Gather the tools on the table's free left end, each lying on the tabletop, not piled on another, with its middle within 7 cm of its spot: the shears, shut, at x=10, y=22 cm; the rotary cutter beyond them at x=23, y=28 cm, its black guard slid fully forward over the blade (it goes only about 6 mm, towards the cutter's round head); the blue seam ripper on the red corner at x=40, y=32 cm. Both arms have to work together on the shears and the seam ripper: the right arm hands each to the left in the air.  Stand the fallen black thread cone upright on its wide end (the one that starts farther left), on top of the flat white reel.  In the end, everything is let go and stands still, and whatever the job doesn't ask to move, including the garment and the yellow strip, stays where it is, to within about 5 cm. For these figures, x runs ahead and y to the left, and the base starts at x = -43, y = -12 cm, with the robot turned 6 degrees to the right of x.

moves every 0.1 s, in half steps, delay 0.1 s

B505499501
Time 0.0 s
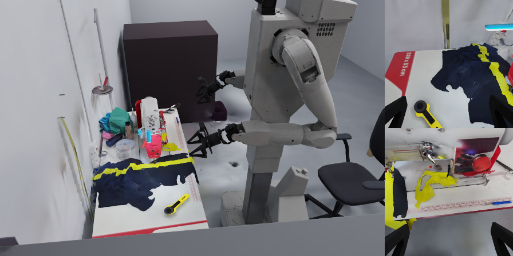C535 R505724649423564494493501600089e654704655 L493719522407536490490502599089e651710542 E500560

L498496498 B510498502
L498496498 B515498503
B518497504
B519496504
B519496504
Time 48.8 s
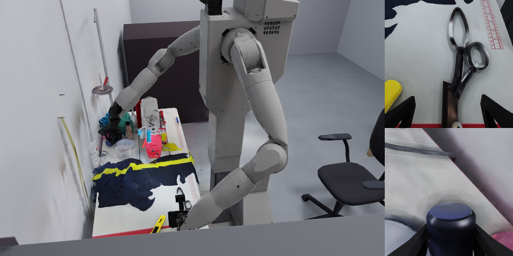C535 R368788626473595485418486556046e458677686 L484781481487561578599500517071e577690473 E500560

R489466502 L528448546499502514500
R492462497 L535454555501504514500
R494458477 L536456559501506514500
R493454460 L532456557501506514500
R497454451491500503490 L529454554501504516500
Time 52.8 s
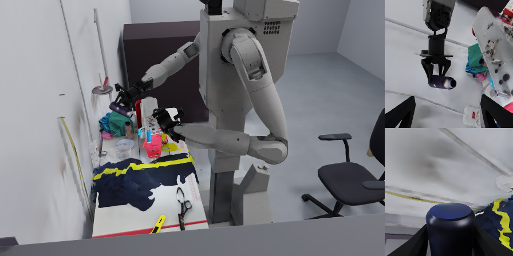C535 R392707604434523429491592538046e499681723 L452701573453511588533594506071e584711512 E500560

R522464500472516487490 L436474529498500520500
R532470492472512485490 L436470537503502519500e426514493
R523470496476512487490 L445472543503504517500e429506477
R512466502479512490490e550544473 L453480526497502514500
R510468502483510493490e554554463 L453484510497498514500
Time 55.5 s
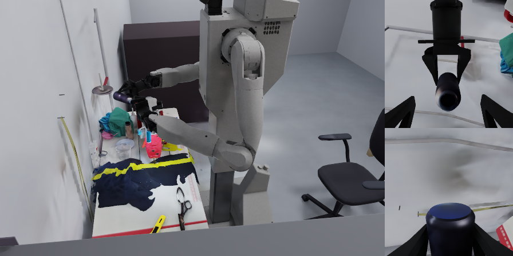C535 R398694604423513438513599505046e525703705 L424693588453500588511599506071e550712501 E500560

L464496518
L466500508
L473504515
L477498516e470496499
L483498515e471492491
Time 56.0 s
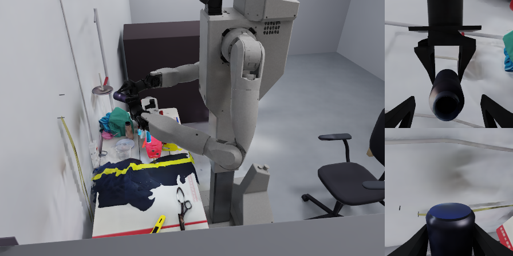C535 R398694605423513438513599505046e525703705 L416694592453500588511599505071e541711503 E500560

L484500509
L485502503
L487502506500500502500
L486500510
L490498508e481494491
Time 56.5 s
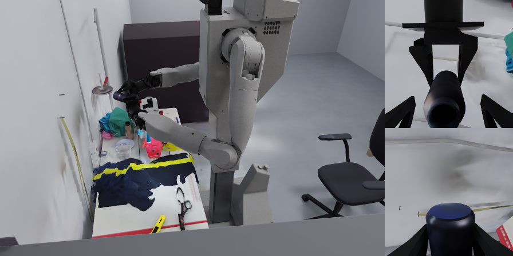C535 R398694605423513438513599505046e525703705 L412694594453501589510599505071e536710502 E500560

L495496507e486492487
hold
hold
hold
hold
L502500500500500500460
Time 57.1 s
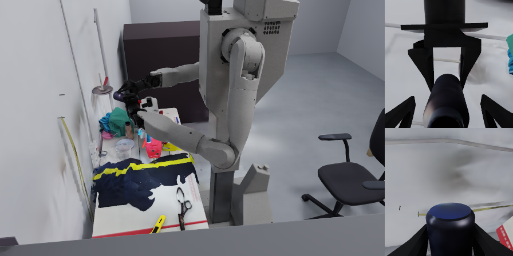C535 R398694605423513438513599505046e525703705 L412694596454500589510599505071e534710502 E500560

L502500500500500500460
L502500500500500500467
L502502500500500500488
L502502500500500500491
L502502500500500500492
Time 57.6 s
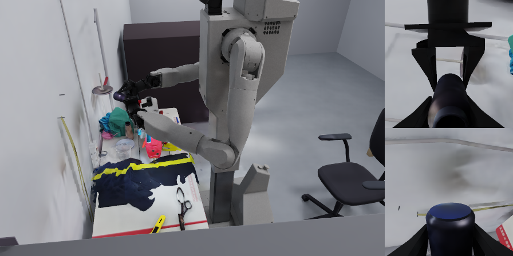C535 R398694605423514438513599505046e525703705 L412693596454499589510599506034e534710502 E500560

R500498500500500500520 L502500500500500500492
R500500500500500500520 L502500500
R500500500500500500516e509510483
R500504500e509510483
R510502510
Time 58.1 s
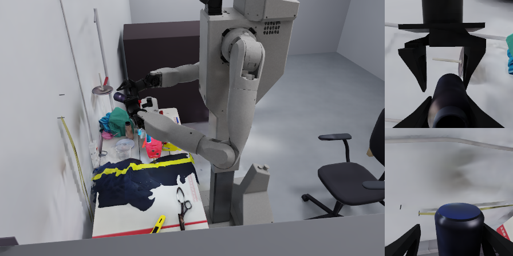C535 R398693604423512438512599504065e527703705 L412694596454499589510599506034e534710502 E500560

R523502518
R541500534e560500507
R553498544e578498506 Le494494487
R564504542 Le495492485
R571512535503496496500
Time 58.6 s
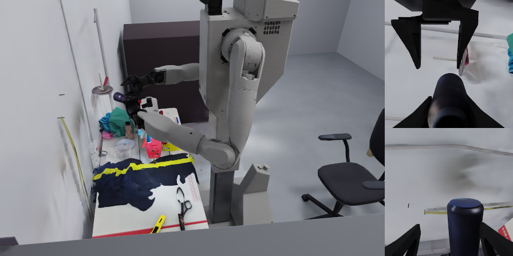C535 R405690612422511439511599503065e535703706 L412694595454500589510599505034e534710501 E500560

R565510544506494501500e582478521 L494500501499500496490
R558506551508494503500e582476517 L492508509497498491490
R560516548507492505500 L481514513495496485490
R566524540509486506500 L479518516493494481490
R562530548515484509500 L476520520492494478490
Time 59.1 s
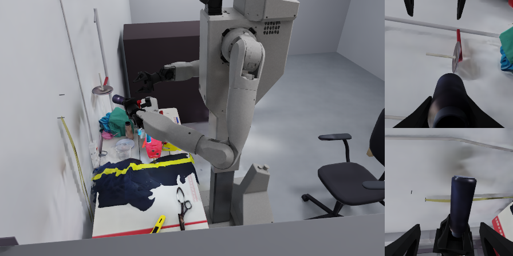C535 R419690622425509434506600506065e553696713 L409697595452507587518598502034e532709501 E500560

R555526555518482513500e560450537 L474518518491494480490
R558532549520480514500e558452529 L474518518491496480490
R556534551518482513500 L474518518491496480490
R558536549518480511500 L474518520492494478490
R557538553520480512500 L474518520492494478490
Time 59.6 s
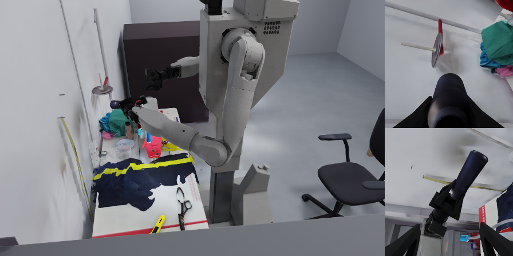C535 R433692633435506424488598518065e565684722 L404703599451524584537593495034e526709505 E500560

R555534553520480514500e545462512 L476518520493494481490
R556538551518480513500e549476497 L474518520493494481490
R553536554516482513500 L476520518492494478490
R553536556518482513500 L476520520492496478490
R555534557520480514500e542482491 L474518520491496480490
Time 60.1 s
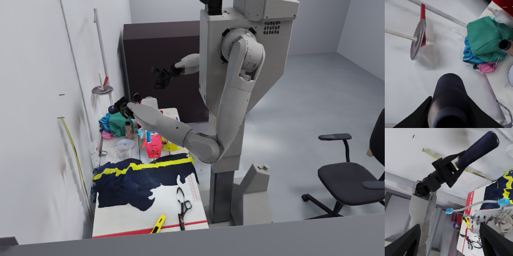C535 R445697645449507414468591527065e574674726 L398709602453540579555583491034e518709510 E500560

R553534554520480514500e542496479 L472518519491494480490
R549532556516484515500 L474518520492494478490
R549534556518484515500 L478518520492494478490
R546540559519482516500e523486496 L478520520489494480490
R542540558519480518500e521504486 L478520520491494480490
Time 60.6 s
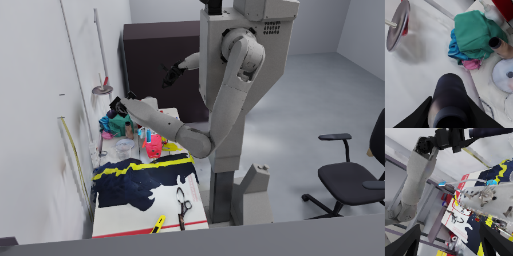C535 R458702657465513407448580531065e580668728 L393715606458554573570570488034e510707517 E500560

R532546559517484517500 L480520521492496478490
R528550556519482518500 L482522521492494478490
R522556557521480518500e492508499 L484522521489494480490
R516558556521480518500e493530484 L488522522489494480490
R503558551517486519500 L490524521490496478490
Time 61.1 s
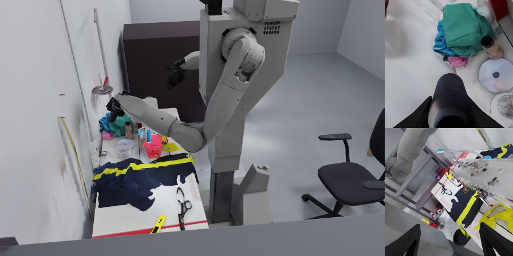C535 R467713670482523404429564529065e580667729 L389721610467567566583554487034e501704524 E500560

R505562550517484519500 L488524520491494480490
R503566549517482517500e475530489 L488524520489494480490
R499564551517482517500e475542481 L492526523490494478490
R490560545514486521500 L494526523490496478490
R498564544517484519500 L494524523491494480490
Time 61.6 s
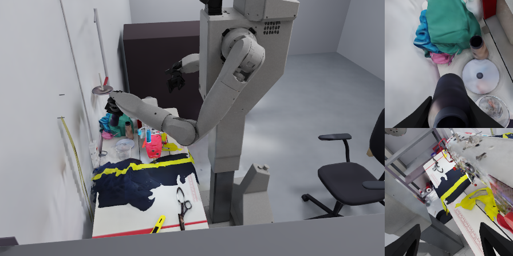C535 R468729682494533406413545522065e574674727 L387729615479578559593533488034e493700533 E500560

R501564549517482517500 L498526522489494480490
R499562549517482517500 L498530522489494480490
R495560548517482519500e468508506 L500532522490496478490
R498560546517482519500 L498532522490494478490
R498562546517484519500 L498534520489494480490
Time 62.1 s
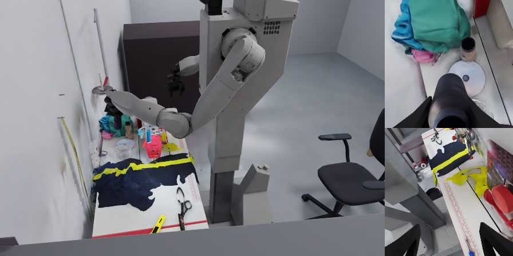C535 R470744693504546411404528510065e566676729 L388737620493585551599514491034e487696541 E500560

R500562547517482517500 L501536518491496482490e471476523
R499560549517482517500e466492518 L503540515492498486490e477480516
R497560548517482519500e466488520 L503540509492496488490
R497560550517482519500 L502544502493496493490
R497560550517484519500 L504544503495498495490
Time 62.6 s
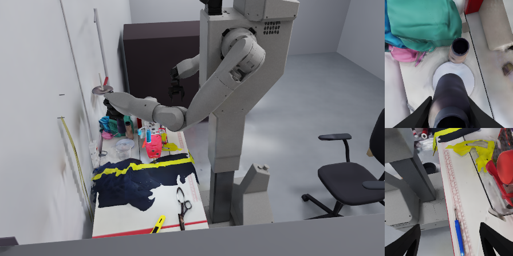C535 R471758702511557419401513496065e560676731 L389746624502588547600501493034e483693546 E500560

R495562540515486517500 L506546501
R497568530514486515500e472512499 L508548499
R492564511508492512500e471518493 L511546498e501502494
R488552500505496507500 L513544498e499500492
R480540496 L509534496
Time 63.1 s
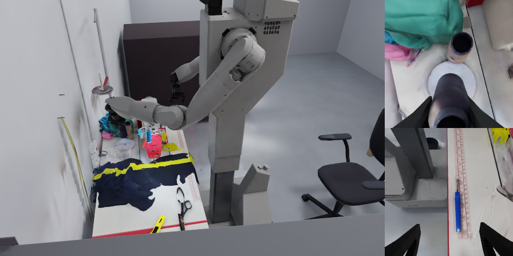C535 R472774708514566427402502483065e554679731 L391756626503589546600500494034e483693549 E500560

R484522497 L496516489
R493522493 L497510493
R497524491 L499514494
R499526492 L501518494
R494520489 L501516492e494496489
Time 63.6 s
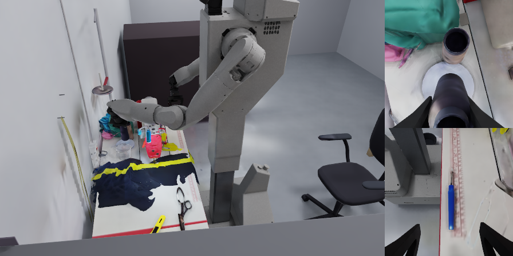C535 R469779707514567427402501482065e550683728 L392760625503589545600500494034e484693549 E500560

R493516495 L501512494e492494486
R495516495 L499512492
R497516493 L496510489
R497518493 L496510491
R497514495 L497508493
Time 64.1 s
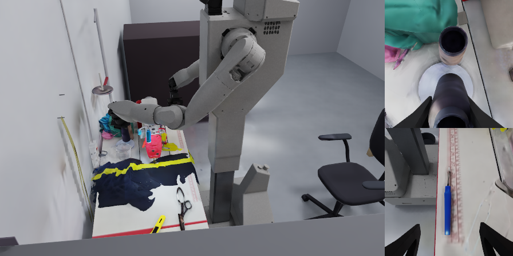C535 R468782706513567427402501483065e549685726 L393762626503589545600500493034e483693548 E500560

R498510498 L499506492
R498506500 L499504494
R500504502 L499504494
R500504500 L499504494
R500504500 L499504494
L499502496
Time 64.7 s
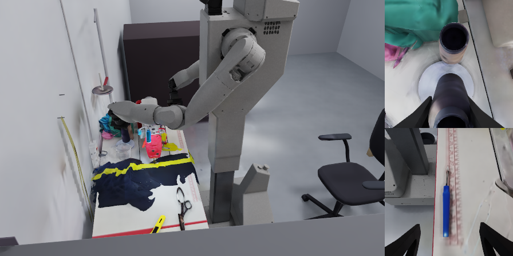C535 R468784705513567427401500483065e549686725 L393763626503589545600500494034e483693548 E500560

L499502496
hold
hold
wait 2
L496504499
L492510497
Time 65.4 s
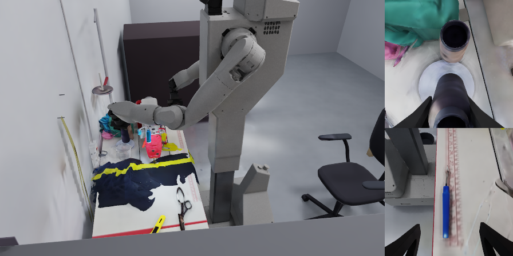C535 R468784705512567427401500483065e549686725 L392763625503589545600500494034e483693548 E500560

L494510497
L496512497
L496510501
L495508505
L495506503
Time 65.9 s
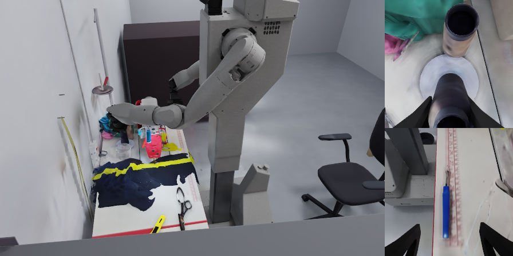C535 R468784705512567427401500483065e549686725 L391767623503590544600500494034e482692549 E500560

L497506504e488490498
L499506504e489490496
L498506500
L496508497
L500510500
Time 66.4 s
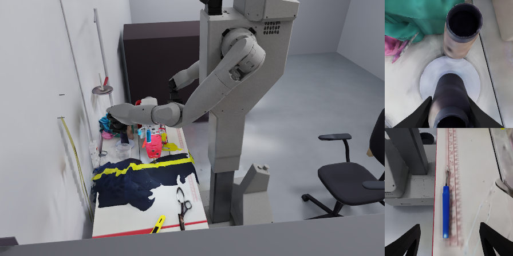C535 R468784705512567427401500483065e549686725 L390768623503589545600500494034e481691549 E500560

L502510500
L502512502
L500500500
L500500500
hold
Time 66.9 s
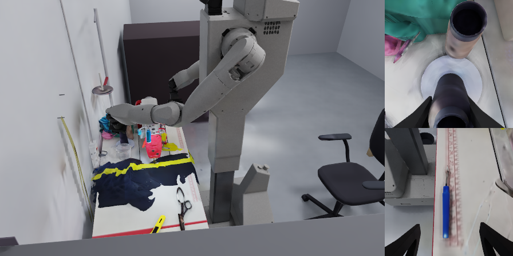C535 R468784705512567427401500483065e549686725 L390768624503589545600500494034e480690550 E500560

L504502503
R500506498500500500464 L504502501
R501510494500500500464
R501510494500500500477 L502500502
R501510492 L502502502
R501510492
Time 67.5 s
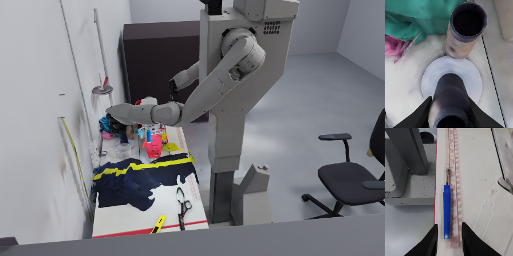C535 R468785705512567427401500484027e549687724 L390768624503589545600500494034e480690550 E500560

R501510494
R501510492
R503512492
R501510492
R501510492
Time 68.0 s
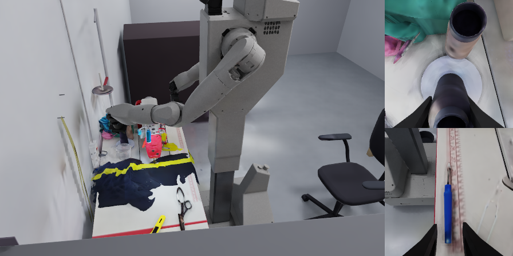C535 R469788703512567427401501484028e549688723 L390768624503589545600500494034e480690550 E500560

R501512492
R501510492
R501510492
R501508494
R498508498
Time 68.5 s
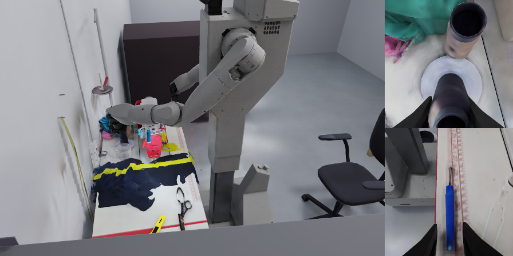C535 R470791702512567427401501484028e549690722 L390768624503589545600500494034e480690550 E500560

R498508498
R498510498
R498510498
R498510498
R500500500
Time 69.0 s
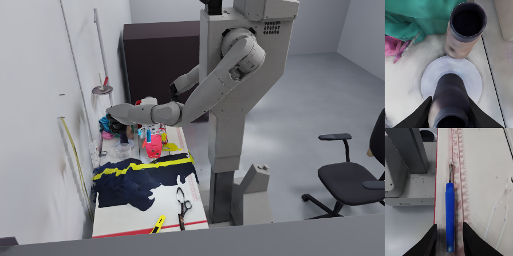C535 R470792702513567427401500483028e548691721 L390768624503589545600500494034e480690550 E500560

hold
hold
hold
hold
R498498500500500500471 L500500500500500500533
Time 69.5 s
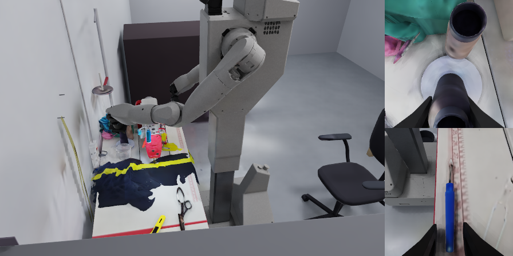C535 R470792702512567427401500483029e548691721 L390768624503589545600500494034e480690550 E500560

R498496502500498500471 L500500500500500500533
R492496499500502502484 L500500500500500500524
R488498498500502502492 L500500500500500500505
R490498498500502502492
R490498500500500502492
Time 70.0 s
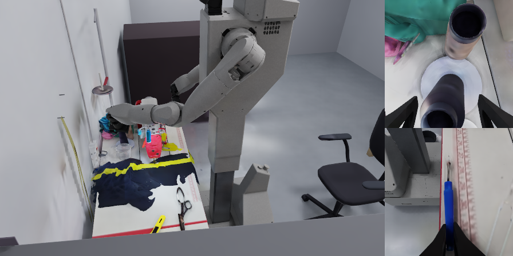C535 R471792702513567427401501483008e548690721 L390768624503589545600500493065e480690550 E500560

R494498499
hold
hold
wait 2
R500494500 L500486500
R498486500 L500472500
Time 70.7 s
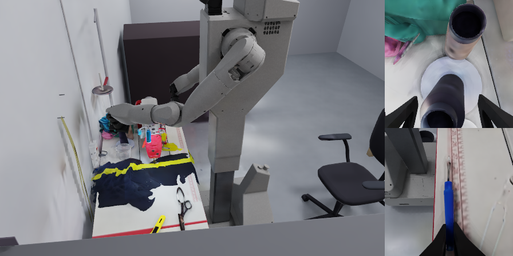C535 R470792702512567427401500483008e548690722 L390768624503589545600500493065e480690549 E500560

R500474500 L500446502
R500464498 L498434498
R501456492 L501426492
R504454487500502500492 L500424488502500500500
R509460471 L505424483504500501500
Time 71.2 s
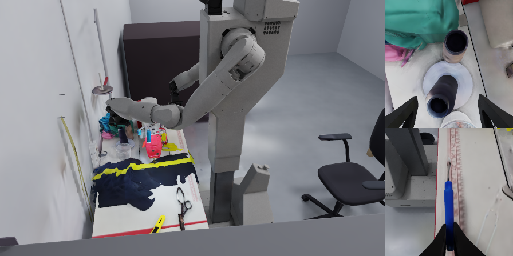C535 R470785700512567427401500483008e551687724 L392755625504589545600499493065e481691543 E500560

R513470462 L510428477506498501500
R512478453500502498492 L519430475508498501500
R509482451 L524436470508498501500e514506435
R511484449 L532442469506498499500e515506438
R509484449500502502492 L528440466506498499500
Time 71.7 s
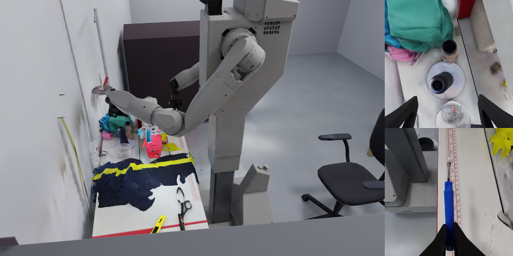C535 R471778691512567427401501485008e557684725 L395736621503586550600501494065e482691531 E500560

R509484449 L532444469506498499500
R511484451500504500492 L536444468508498499500
R511484449 L543450465508498499500
R511484449 L544456457508498499500
R509484449 L549468454509498497500
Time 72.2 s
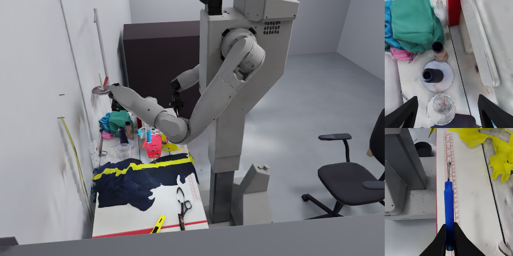C535 R473774678510567427401500487008e562684723 L403722613502583556600501495065e488693518 E500560

R507484450500502500492 L553474453509498497500
R509484449 L558482451506498499500
R512484447500502500492 L562488450506498499500
R512484447 L562494450507498497500
R510484447498504500492 L562498448509498497500
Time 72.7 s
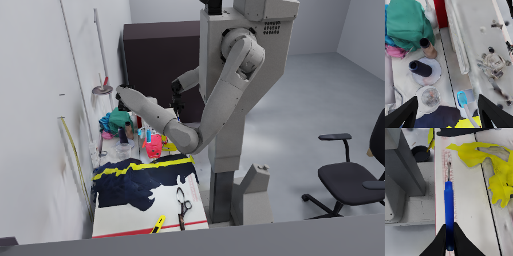C535 R474770667509568427401500488008e566685721 L416715603501579561600501496065e499697505 E500560

R509484449 L562498448507498497500
R509484449 L564500450507498497500
R509484449 L561498452506498499500e575514459
R507484448500502500492 L562496450508498499500e576514461
R507482448 L565500453508498499500
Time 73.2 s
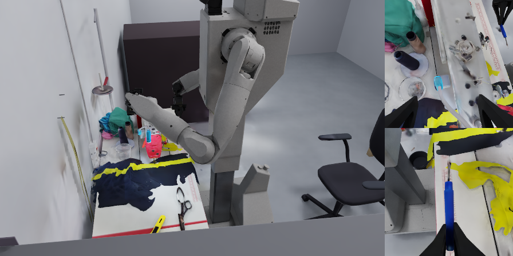C535 R477766654508567426400500490008e569686718 L429713591500575566600501499065e514700494 E500560

R507482448500504502492 L567502453507500497500
R507484448 L566500451506500499500
R510486447 L562498450506498499500
R508486446500502500492 L563504452506498499500
R503486448 L569512457509500497500
